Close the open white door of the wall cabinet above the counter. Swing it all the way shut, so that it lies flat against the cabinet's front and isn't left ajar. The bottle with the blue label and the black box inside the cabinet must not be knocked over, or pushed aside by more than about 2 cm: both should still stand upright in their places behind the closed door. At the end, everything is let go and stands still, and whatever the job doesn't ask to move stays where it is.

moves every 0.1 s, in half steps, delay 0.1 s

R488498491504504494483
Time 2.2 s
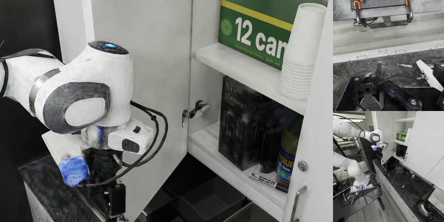C533 R468657403490599490452504587088e385570331

R479496483508508490483
R461494486515516481468
R442490489519522471479
R431488517520526463465
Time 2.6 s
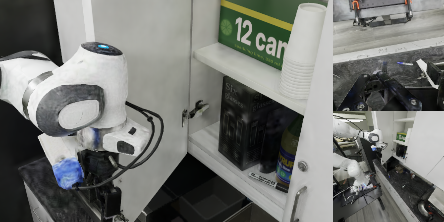C533 R466656402494600494457503590063e380573327

R428486540518528457472
R444492535514522465482
R458494548510520468475
R471494561509522470483
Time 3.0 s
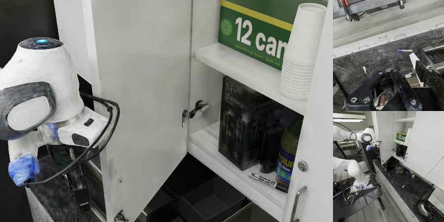C533 R457653409512599499467505594032e368579321

R479494563507520474486
R486492573507520472479
R494488582507522472483
R502484574505520474486
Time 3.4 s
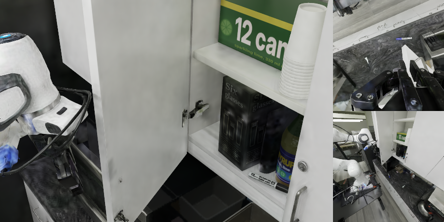C533 R453653419527596501478505597004e364581323

R518472575503520474500
R534460578503520472500
R538458572503518474500
R554444577505518470500
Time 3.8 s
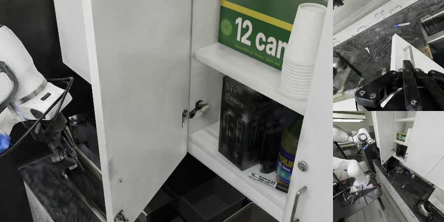C533 R454649430540592500487505599001e362580329

R570430582506520468500
R576426574506520468500
R575430568505518472500
R554452547503512482500
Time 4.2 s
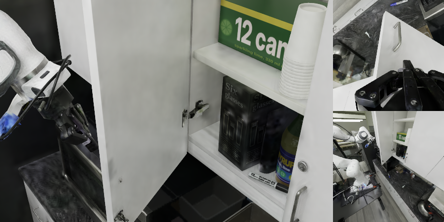C533 R463639440554584499497503600001e363579338

R535472530502506490500
R517486517
R509492510
R508492506
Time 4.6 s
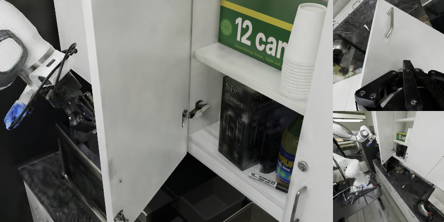C533 R467637443556583498500502600001e364578343

R508492506
R508494506
R506496504
R506498502
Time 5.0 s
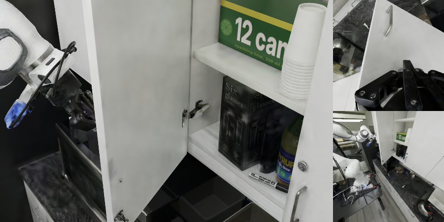C533 R467636443558582498500502600001e364578343

hold
hold
hold
hold
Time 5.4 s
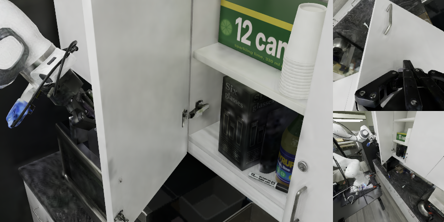C533 R468636444558582498500502600001e364578344

hold
R512500491500496500500
R529500481500494500500
R550502468500488500500
R566506457498484500500
R579510450498480500500
R587510448498478500500
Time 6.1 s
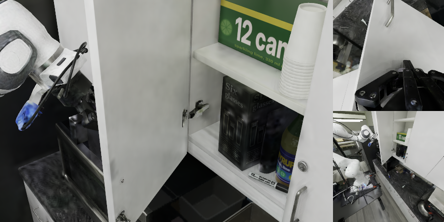C533 R476634440559581502495501600001e366577343

R587510448498478500500
R588512454498478500500
R588512462498476500500
R588512466498476500500
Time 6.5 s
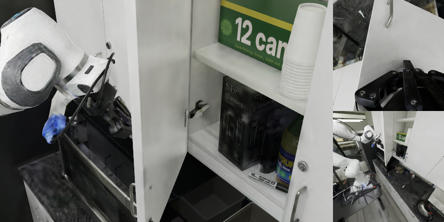C533 R491634434559580508486501599001e371575342

R565512473498482502500
R569512479498482502500
R575510484498480500500
R585508488500478500500
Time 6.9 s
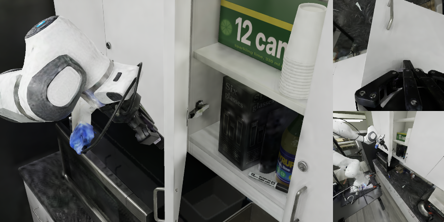C533 R502635431558580513478501597001e377572343

R571508490500482500500
R578506496498482500500
R584504502498480500500
R592502507498478500500
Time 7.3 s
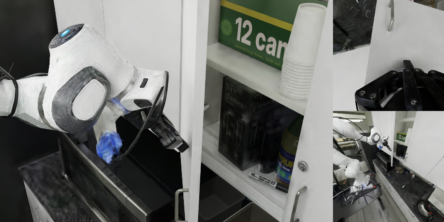C533 R513635430557580518470500595001e386569344

R578504506498482502500
R581504512500480502500
R583504520500478502500
R589504526502476502500
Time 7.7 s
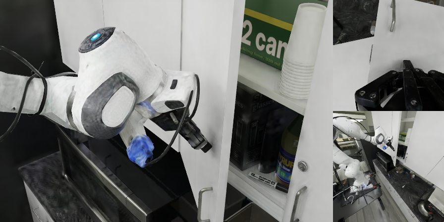C533 R526635430557580522462502593001e396568346

R571506528502480502500
R574506534502480502500
R576506540502480502500
R582504546502478502500
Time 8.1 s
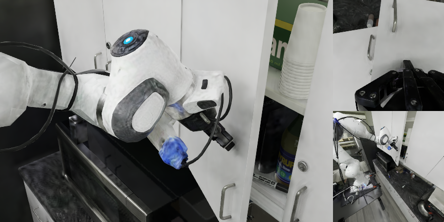C533 R537635432555579526455502589001e407567349

R568504541502480502500
R568504545502480502500
R564504547502482502500
R560504547502482500500
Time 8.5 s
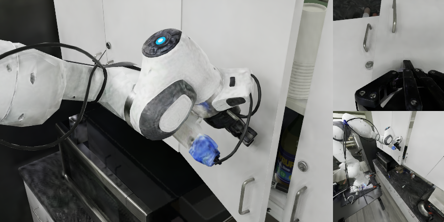C533 R548635436553579531448501586001e417568353

R552504545502484500500
R544504540502484502500
R527504529502488502500
R519504527502490502500
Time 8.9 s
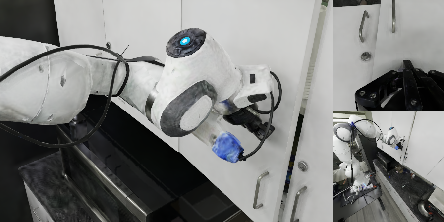C533 R556635441552579534444501583001e424570355

R513504523500490502500
R511504523500490502500
R511504523500490502500
R509504522500492504500
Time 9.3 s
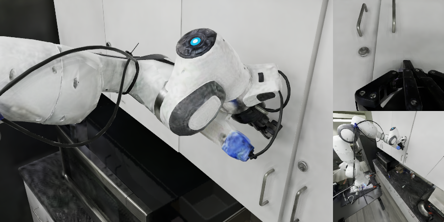C533 R559635443551578536442501581001e428571357

R509504522500492504500
R507506520500492504500
R501506516500492504500
R497506514500492504500
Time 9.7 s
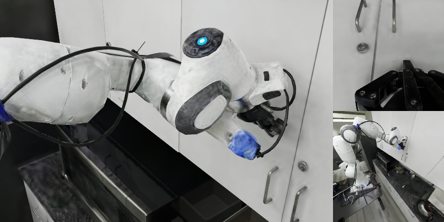C533 R561635444551578536441501581001e430572357

R497506514500494504500
R497506514500494504500
R497506514500494504500
R497506514500494504500
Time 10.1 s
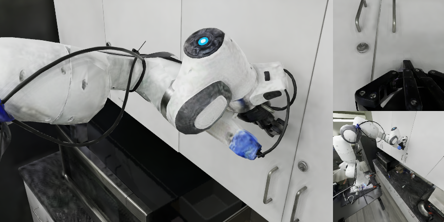C533 R560635444550578537440501580001e430572358

R497504514
R497504514
R499502512
R499502510
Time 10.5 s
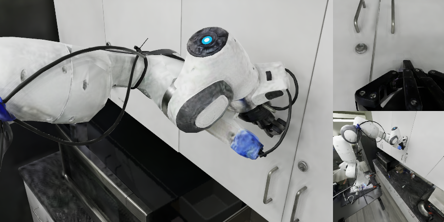C533 R560636444548579537439500579001e430572358

R501500510
R502500508
R504498508
R504498508
R504498508
R504498508
R504498508
R504498508
R504498508
R504498508
R486492495502500498540
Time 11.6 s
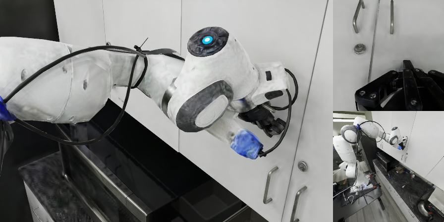C533 R560636445548579537439500579001e430572358

R471486483502500498540
R452464464500500498540
R435444441500502498540
R418420420498502498540
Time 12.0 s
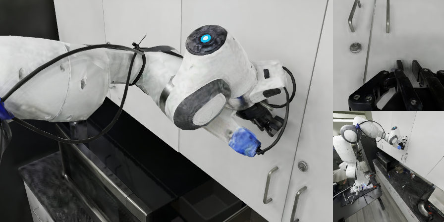C533 R558633446548578539438499578033e427571357

R401410407496502500540
R399414407496504502540
R404424411494504502536
R424458428494504502526
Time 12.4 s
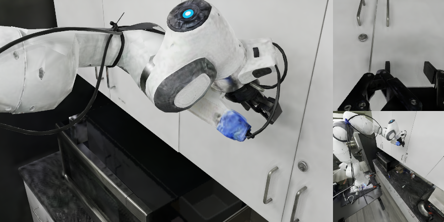C533 R549617439549578540437499578072e418568352

R445490443494504502517
R462514454496504504507
R472524459496504504500
R476522461496504504500
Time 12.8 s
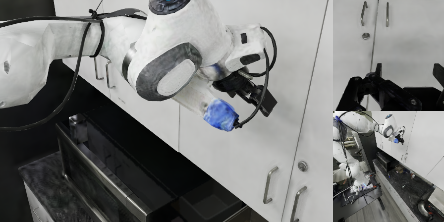C533 R545614437549578540438499578088e412567350

R476516463
R478512467
R479510473
R483508481
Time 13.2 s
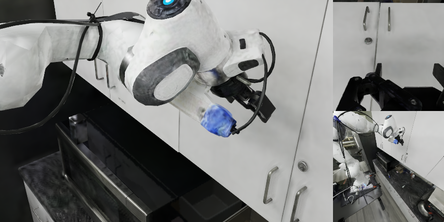C533 R544615433549578538439500579088e410567349

R490506492
R498504498
R504502504
R506502504
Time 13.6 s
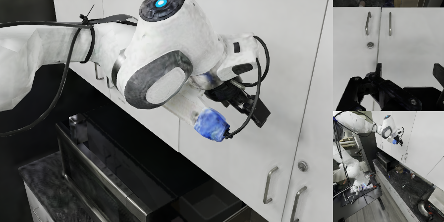C533 R542616431548579538439500579088e407567348

R506500506
R506500504
R506500504
R508500504
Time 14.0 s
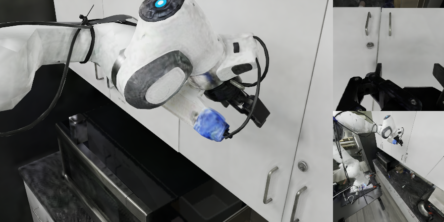C533 R542616431548579537439500579088e407567348

R508500504
R506500504
R506498504
R506496504
R506494504
R506496502
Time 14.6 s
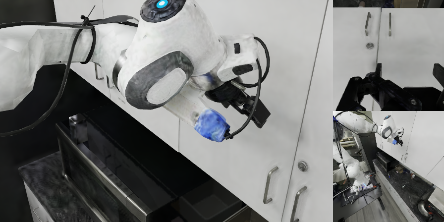C533 R542616432548579538439500579088e408567348

R504498502
hold
hold
hold
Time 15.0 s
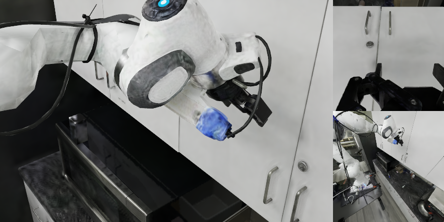C533 R543616432548579538439500579088e408567348

hold
hold
hold
hold
